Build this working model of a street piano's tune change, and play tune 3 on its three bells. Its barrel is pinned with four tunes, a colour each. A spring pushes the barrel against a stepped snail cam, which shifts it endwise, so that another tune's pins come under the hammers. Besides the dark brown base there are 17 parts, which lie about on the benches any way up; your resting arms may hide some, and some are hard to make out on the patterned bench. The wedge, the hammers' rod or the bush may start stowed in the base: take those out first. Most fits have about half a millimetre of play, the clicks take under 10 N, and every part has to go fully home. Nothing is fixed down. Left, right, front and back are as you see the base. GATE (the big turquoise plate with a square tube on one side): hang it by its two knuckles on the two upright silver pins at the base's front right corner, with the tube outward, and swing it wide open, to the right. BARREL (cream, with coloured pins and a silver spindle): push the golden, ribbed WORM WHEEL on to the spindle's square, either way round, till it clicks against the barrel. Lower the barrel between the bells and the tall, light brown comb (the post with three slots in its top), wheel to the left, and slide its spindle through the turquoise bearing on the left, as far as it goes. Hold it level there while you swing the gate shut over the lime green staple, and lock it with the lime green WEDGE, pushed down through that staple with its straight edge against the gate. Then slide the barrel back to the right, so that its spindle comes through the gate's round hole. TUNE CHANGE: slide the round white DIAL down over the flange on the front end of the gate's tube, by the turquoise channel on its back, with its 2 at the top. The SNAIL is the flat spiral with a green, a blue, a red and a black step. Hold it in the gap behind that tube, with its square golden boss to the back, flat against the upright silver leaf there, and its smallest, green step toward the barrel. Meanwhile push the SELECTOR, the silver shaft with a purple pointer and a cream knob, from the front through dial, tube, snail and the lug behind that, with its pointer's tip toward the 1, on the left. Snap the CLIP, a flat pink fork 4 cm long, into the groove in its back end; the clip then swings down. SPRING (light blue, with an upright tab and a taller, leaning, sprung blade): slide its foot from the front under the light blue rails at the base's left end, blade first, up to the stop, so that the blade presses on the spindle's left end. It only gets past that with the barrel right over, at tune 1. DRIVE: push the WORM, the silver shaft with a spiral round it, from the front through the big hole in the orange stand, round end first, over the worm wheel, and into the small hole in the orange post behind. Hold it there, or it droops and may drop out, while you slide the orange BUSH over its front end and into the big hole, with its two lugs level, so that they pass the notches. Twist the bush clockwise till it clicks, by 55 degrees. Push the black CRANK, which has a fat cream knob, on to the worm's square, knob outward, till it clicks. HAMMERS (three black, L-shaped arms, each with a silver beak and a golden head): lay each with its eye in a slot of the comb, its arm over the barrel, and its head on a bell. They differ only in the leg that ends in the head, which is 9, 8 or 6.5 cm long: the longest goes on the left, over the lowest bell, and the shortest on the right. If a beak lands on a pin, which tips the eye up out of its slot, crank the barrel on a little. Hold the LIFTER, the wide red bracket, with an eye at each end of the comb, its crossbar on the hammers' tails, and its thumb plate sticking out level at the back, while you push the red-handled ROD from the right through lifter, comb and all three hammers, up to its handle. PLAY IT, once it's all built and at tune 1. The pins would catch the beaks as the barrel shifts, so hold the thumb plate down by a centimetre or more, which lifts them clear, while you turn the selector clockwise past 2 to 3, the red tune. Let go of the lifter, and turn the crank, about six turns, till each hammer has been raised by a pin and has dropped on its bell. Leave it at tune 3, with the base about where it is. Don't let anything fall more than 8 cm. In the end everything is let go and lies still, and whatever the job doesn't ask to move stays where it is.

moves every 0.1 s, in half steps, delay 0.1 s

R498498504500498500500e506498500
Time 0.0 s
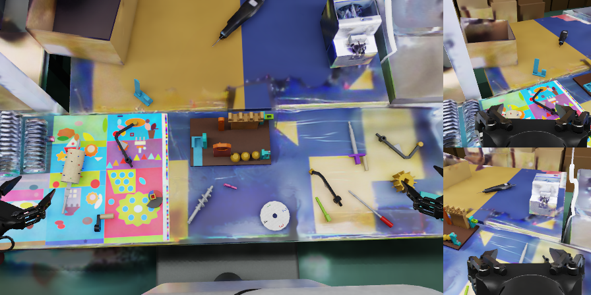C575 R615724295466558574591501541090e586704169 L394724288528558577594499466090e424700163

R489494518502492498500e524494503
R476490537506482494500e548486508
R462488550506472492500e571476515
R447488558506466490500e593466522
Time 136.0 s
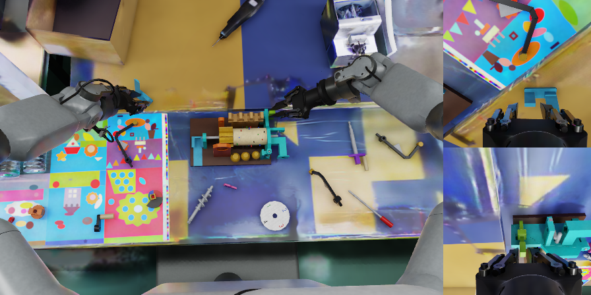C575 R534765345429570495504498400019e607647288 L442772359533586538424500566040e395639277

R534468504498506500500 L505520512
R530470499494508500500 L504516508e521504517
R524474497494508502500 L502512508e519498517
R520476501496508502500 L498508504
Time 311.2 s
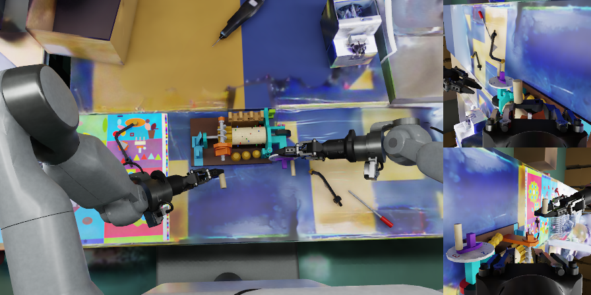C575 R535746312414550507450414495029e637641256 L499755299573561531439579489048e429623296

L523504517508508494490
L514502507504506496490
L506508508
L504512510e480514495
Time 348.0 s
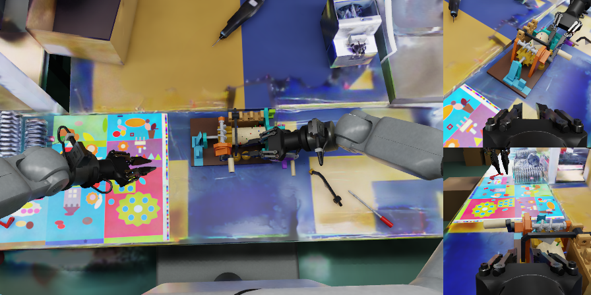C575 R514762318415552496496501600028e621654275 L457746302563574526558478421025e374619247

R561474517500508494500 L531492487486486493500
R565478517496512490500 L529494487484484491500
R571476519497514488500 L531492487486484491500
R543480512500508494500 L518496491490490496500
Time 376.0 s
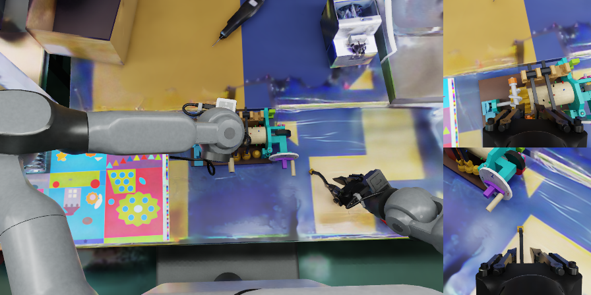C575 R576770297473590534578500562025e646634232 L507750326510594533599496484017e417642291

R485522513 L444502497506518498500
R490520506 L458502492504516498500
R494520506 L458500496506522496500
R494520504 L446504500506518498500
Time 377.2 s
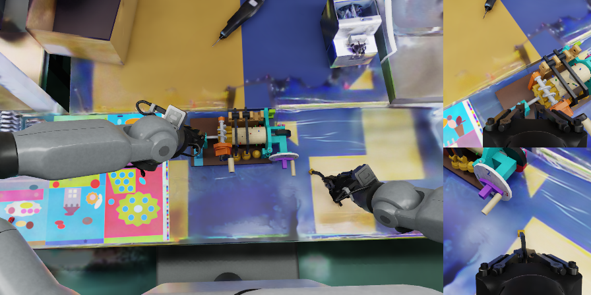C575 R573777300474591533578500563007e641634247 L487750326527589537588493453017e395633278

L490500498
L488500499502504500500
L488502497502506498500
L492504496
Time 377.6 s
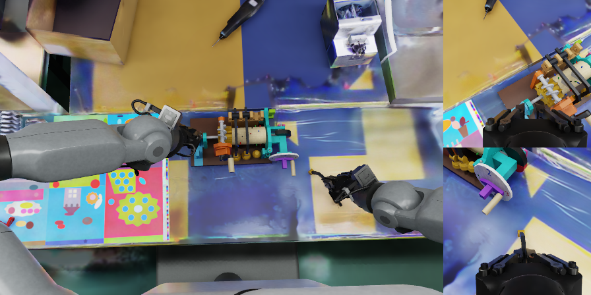C575 R573777300474591533578500563007e641634247 L485750326529588538586493450017e393633276

L494502498
hold
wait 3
R500470500 L470502495504514498500
R500442502 L442500493508528494500
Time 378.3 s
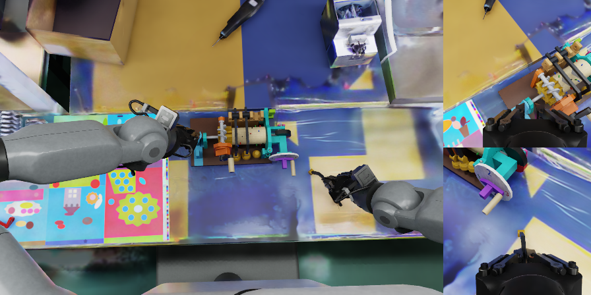C575 R573776299474591532578500563007e642634246 L484750325531587537584493447017e391632274

R498452508 L448504496506516498500
R493452522502494500494 L454502494506514498500
R489442524500484498494 L455498486508524494500
R486438535506486498494 L447502488506518496500
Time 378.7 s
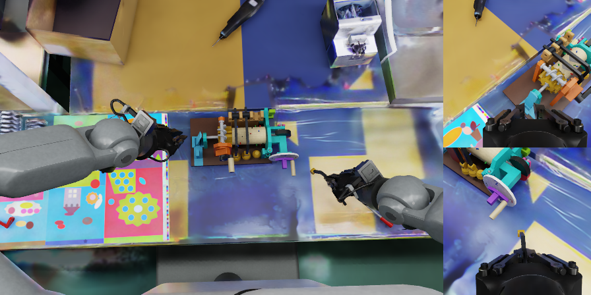C575 R572767300474592530574500567007e645632238 L474749323540584536573494432017e384630265

R484442543506482496494 L447500482506518496500
R478442545504472496494 L443498475508524494500
R482450545506476496494 L447502480506518496500
R486454545504478494494 L449502476508518496500
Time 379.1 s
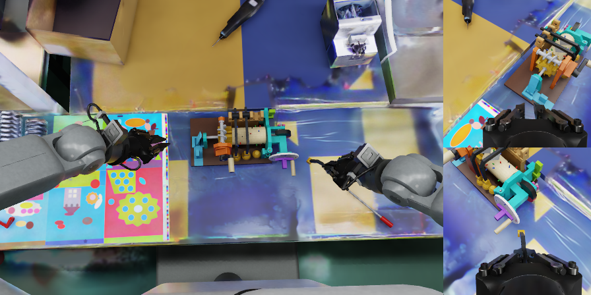C575 R568756306471592527563496578007e645630236 L463749318549581533561495421017e377628254

R482454541502474494494e482452549 L448498466510524494500
R484456545506476494494e480448549 L448504466506518494500
R490464538504476492494 L451500468506518494500
R486468533502474492494 L448500460508522496500
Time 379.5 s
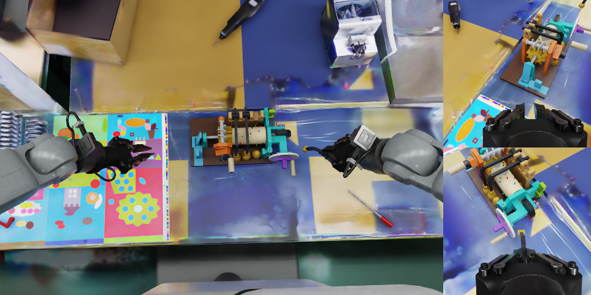C575 R565748313470592524548493587007e642623244 L454749311557577529547498412017e372628243

R486472535504476492494 L448502464508518496500
R480474537504470492494e461444558 L471500483504508498500
R476476537504464492494e451438566 L490500500
R482484537505462488494
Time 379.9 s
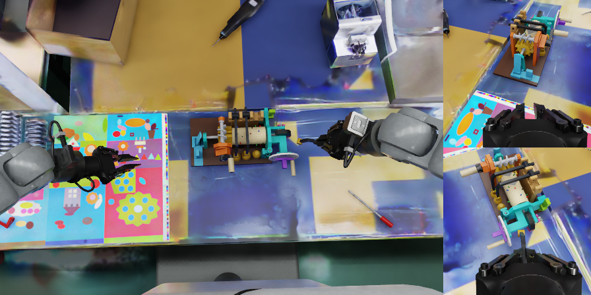C575 R560743319469593519529490595007e636615253 L446749305562574526538501407017e369629235

R481492531505464488494
R477496527505462488494
R475500521502462490494
R475500519502462490494
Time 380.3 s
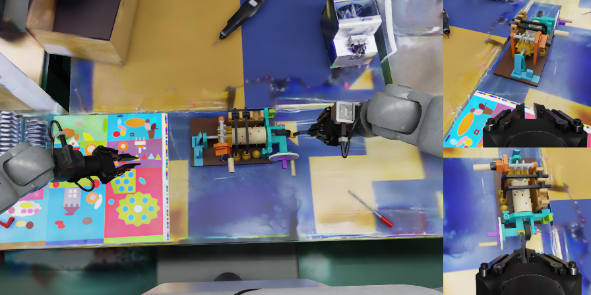C575 R555741324470595514501486599007e627607265 L446749305562575526538501407017e369629235

R477502515504464490494
R475500511504464490494
R476500507502462490494
R474500507502462490494
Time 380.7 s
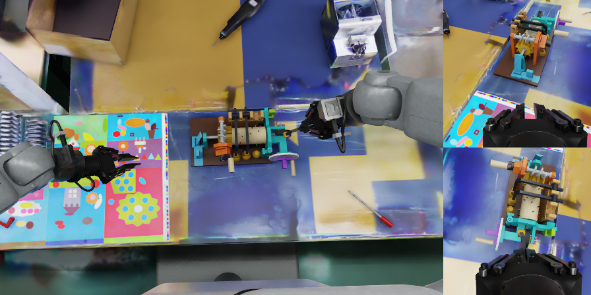C575 R550741326473596509474484595007e618603273 L446749305562575526538501407017e369629235

R474500505502464490494
R474500501502462490494
R476500499504462490494
R476500499504464490494
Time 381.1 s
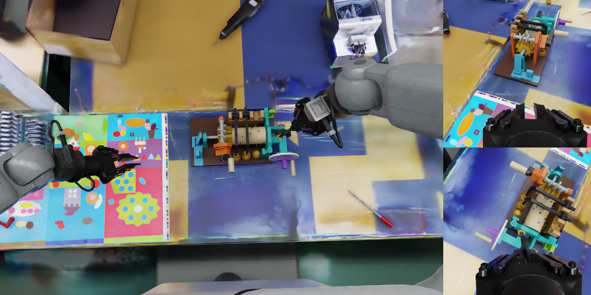C575 R545741327478597504447485584007e609600279 L446749305562575526538501407017e369629235

R474500495502462492494
R472500495502462492494
R474500497504464490494
R474502495504462490494
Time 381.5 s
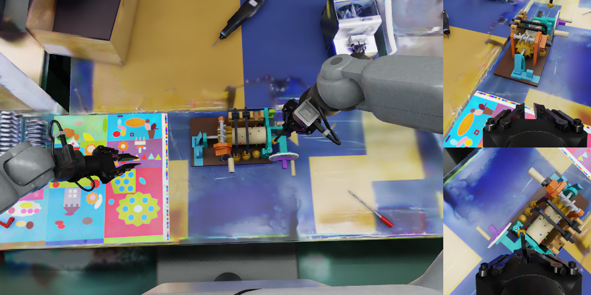C575 R540741325483598501426487566007e601598284 L446749305562574526538501407017e369629235

R474502495502462490494
R474506497502464490494
R472506499504464490494e461504520
R472510499504462492494e461506520
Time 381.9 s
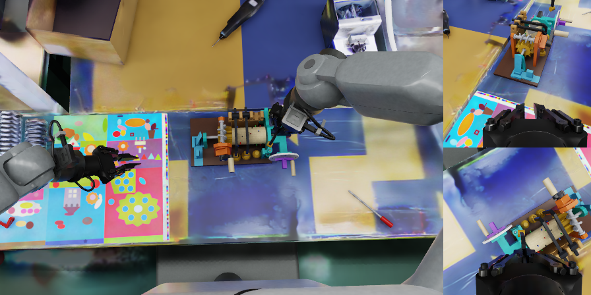C575 R535742324490599499410491543007e592597288 L446749305562574526538501407017e369629235

R470512499502462492494
R474514501502464490494
R472516503504462492494
R474522503504464492494
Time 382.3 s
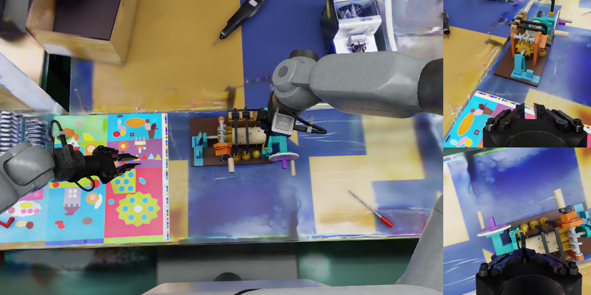C575 R529744324496600499401496516007e584598291 L446749305562574526538501407017e369629235

R476524501502470492494e477528519
R480520501502478494494e491532516
R486518499500492500494
R496516502
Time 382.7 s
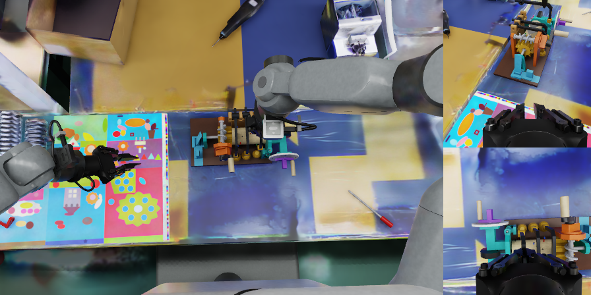C575 R525749324500600501400500497007e580602295 L446749305562574526538501407017e369629235

R500514504500498500494
R500512502e512522505
R500512502e516524505
R498510502
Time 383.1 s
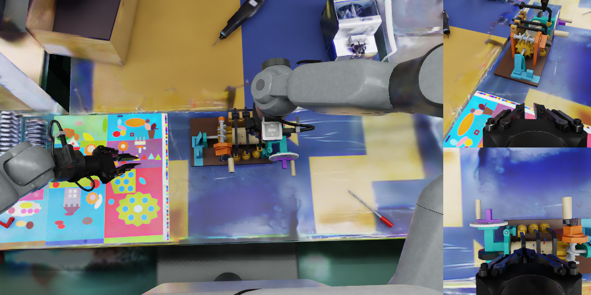C575 R525751323500600501400500495007e580606296 L446749305562574526538501407017e369629235

R500510504
R502510504
R500506504
R500502504e512512501
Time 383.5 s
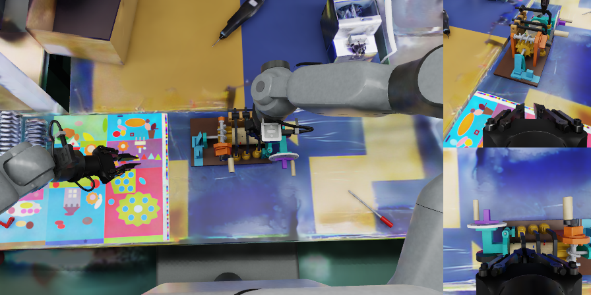C575 R525753323500600500400500496007e581608296 L446749305562574526538501407017e369629235

R502500504e512512501
hold
R502498504
R500498504
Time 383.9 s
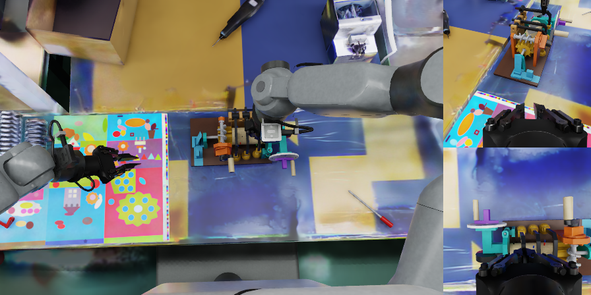C575 R525754323500600500400500496007e582610296 L446749305562574526538501407017e369629235

hold
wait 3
R502500500502500502494
R502500500502500506494
hold
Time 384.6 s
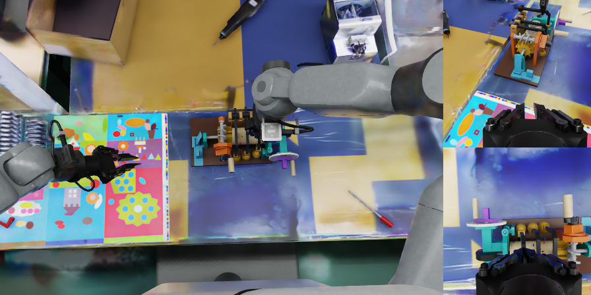C575 R524753324499600501400499496007e583610296 L446749305562574526538501407017e369629235

hold
hold
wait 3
R500508500
R500514500
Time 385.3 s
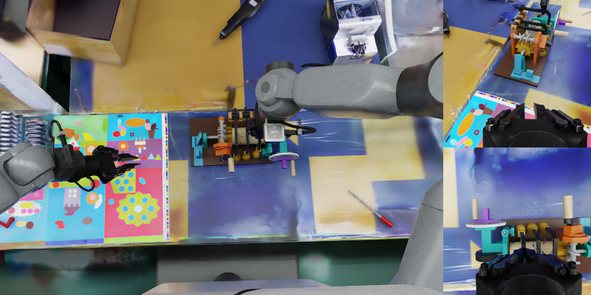C575 R525753324497600501400497496007e585610296 L446749305562574526538501407017e369629235

R500520498
R500522498
R498514498
R498512500
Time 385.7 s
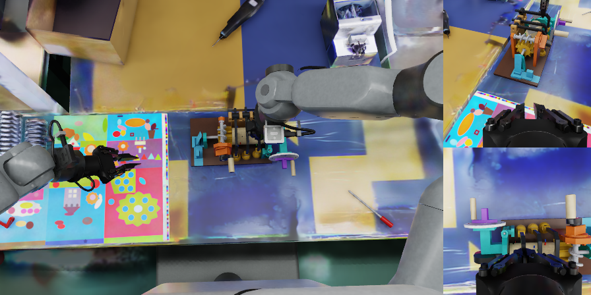C575 R525756324497600502400497496007e584612297 L446749305562574526538501407017e369629235

R500514500e506518502
R500516498e508520502
R498514498
R500512500
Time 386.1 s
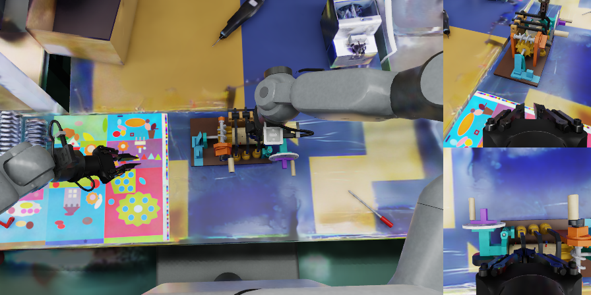C575 R525759324497600501400497496006e585614297 L446749305562574526538501407017e369629235

R500512502
R500510500
R500506500
hold
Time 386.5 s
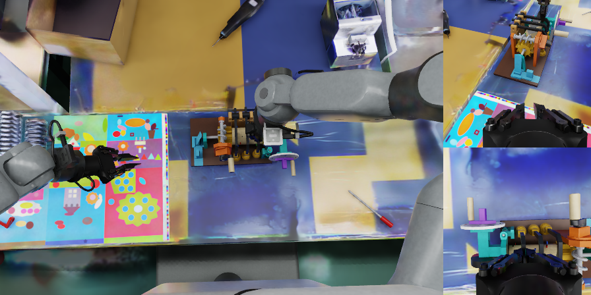C575 R525760324497600501400497496006e585616298 L446749305562574526538501407017e369629235

hold
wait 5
R500502500500500500514 L472502509494496506532
R500502500500500500512 L441506519490490510532
R500500498500500500509 L427504531489488512521
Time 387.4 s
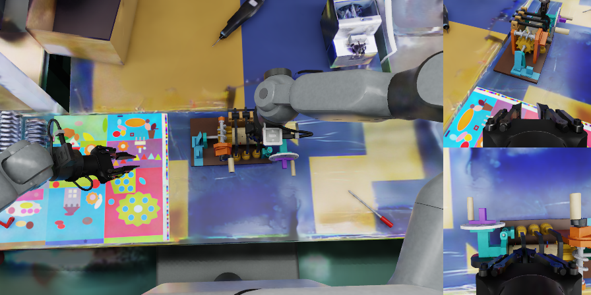C575 R525761324497600501400497496012e584616298 L443750306559577524539499408036e369629235

R500486500 L427506527489488514505
R500474500 L427504529489488516500
R500468502 L429504527489488514500
R508466500502508502515 L427502527489488514500
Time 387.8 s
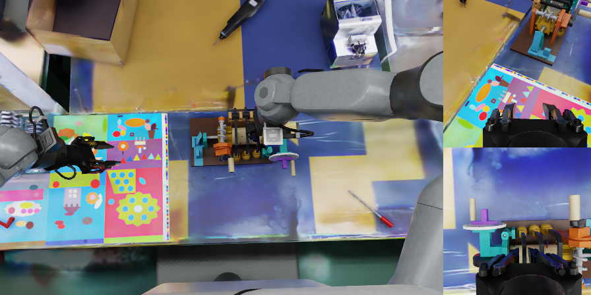C575 R525758324498600501400498496017e585614297 L429751311550584522547495412049e370627236

R518464499502514504515 L425504523489488514500
R524464497500516504510 L425502523489488514500
R532482497502522502500 L423504519489488514500
R538498498502526504500 L423502519489488514500
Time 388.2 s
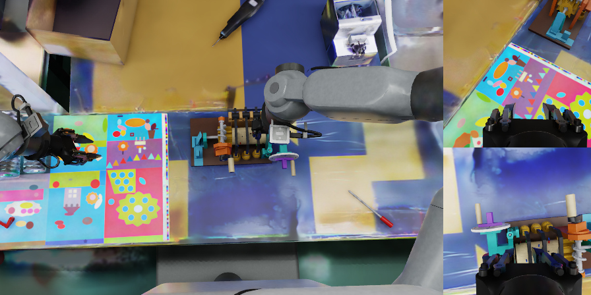C575 R529752323496600503400496505031e591610294 L415752315540590518555492417049e371625239

R543506490500526504500e551510480 L423502515487488513500
R542506496502528504500 L424502507487488515500
R538508494500528504500 L422502498489486516500
R538510492500526504500 L424502495489486514500e502500504
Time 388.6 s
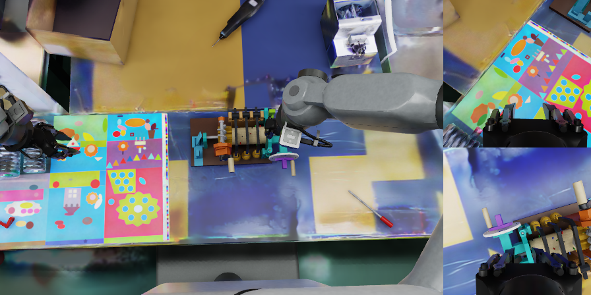C575 R537753323495600505403494524031e599611290 L400752316529595513563491423049e372623243

R540510496500526504500 L424502489487488513500
R540508496500526504500 L427504483489488514500
R540508500500528504500 L429506477489488514500
R538508502498528504500 L429506469487490513500
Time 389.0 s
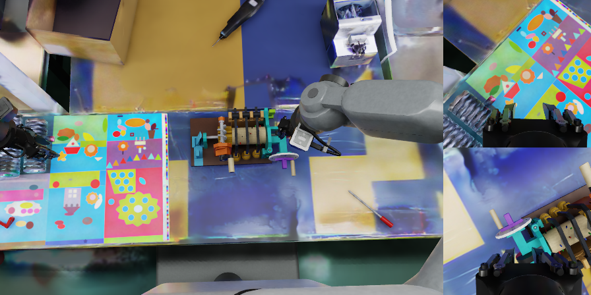C575 R545755323494600507409492541031e607613286 L385753313519598506570491429049e373622244

R540510506500526504500 L429504467489490514500
R542510510500526504500 L433504467489488514500
R542510506500528504500 L438506461489488512500e502488502
R542508510500528504500 L438506457489490512500e504486502
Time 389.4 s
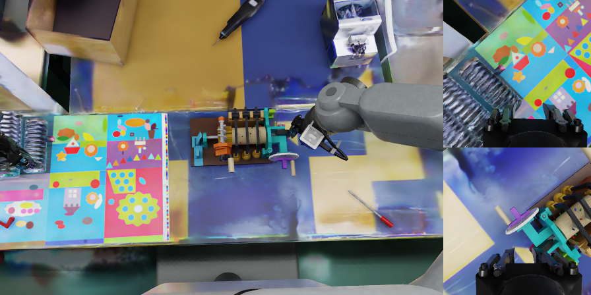C575 R553757324493599508419490558031e613615283 L372755306510600499576492436049e373622243

R540508506498528504500 L438506455491490512500
R542510506500528504500 L442510455491490512500
R542510502500526504500 L442514453489490512500e504494506
R542510498500528504500 L442514451490492510500e505494512
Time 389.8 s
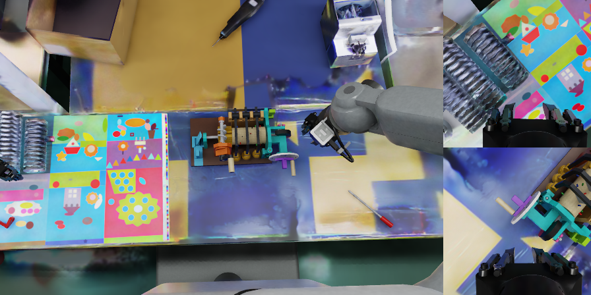C575 R561758325493599509431489572031e618617278 L361756297502600493581494442049e373621243

R540508494500528504500 L442518449492492510500
R541510486498526504500 L446524447492490510500
R539510484498526506500 L450526448490490510500
R539510482500528506500 L448526448492492510500e507506520
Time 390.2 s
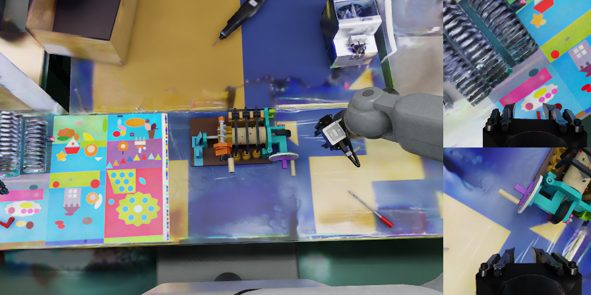C575 R569760324492599510446488583031e624619273 L350760287496599486584496447049e373621245

R541510476500528506500 L448528448492492510500e509506524
R539508472500526506500 L446528445489492512500
R541508472500528506500 L448528448491492512500
R539506470500528508500 L450528448492492510500
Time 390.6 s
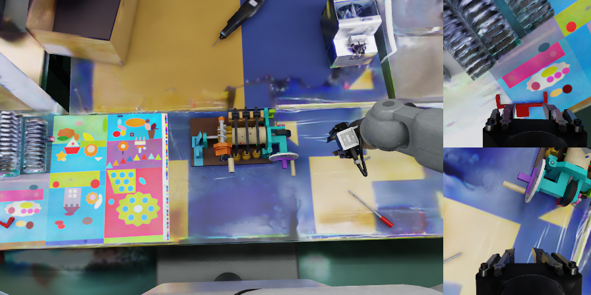C575 R577762320491599511463486592031e631622264 L341766277490597480588499452049e374624248

R539506470500526508500 L452528450492492508500e507524522
R544508462502530508500 L471516471496496506500e511510525
R550510456502534510500 L484502489
R536508464500526510500
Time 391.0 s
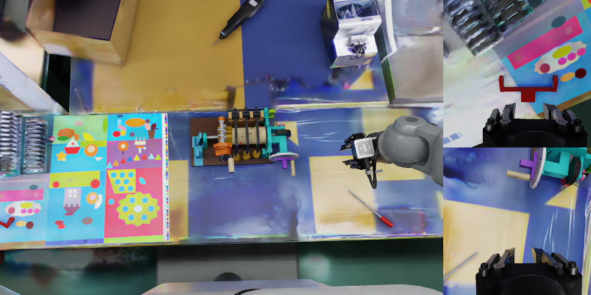C575 R586764313489598513483485597031e639626252 L334771270486596475589501455049e375627251

R536504464502526510500
R540504458504530510500
R536508458502526510500 Le509496518
R532506459504524510500 Le511496523
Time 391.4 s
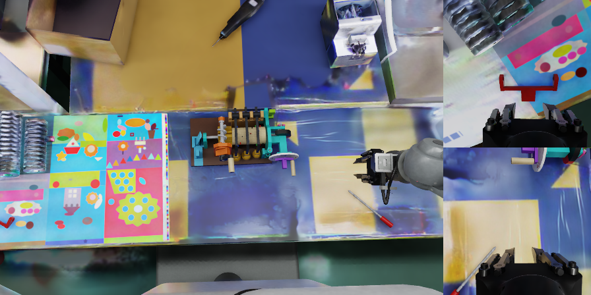C575 R594766304485598516502484599031e645631234 L334771270486596475589501455049e376627252

R538506454503528512500 L496498498
R532508455501528512500
R534504458503528514500
R538502456505528514500
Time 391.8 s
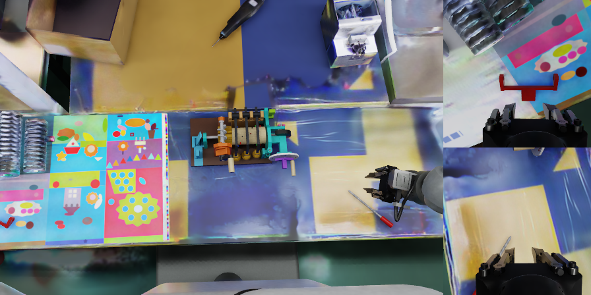C575 R601768295482596520519484597031e647641211 L333770269486596475589501455049e377626254

R538508454503528512500e479532393 Le513498523
R538508450501526512500 Le513498523
R543506446501526514500 L496498498
R541510446501526514500
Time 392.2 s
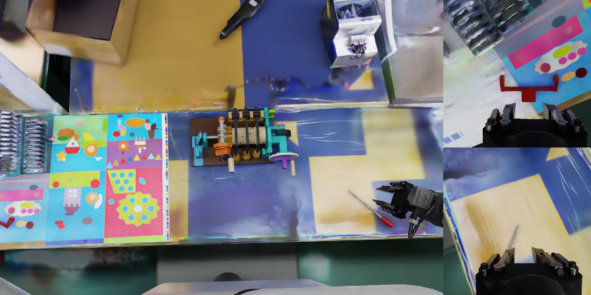C575 R608769286477594525536484592031e643647191 L334770270486596475589501455049e378626256

R543510446501526514500
R543506446501526514500
R542506448501524512500
R526504467502516506500 Le511500517
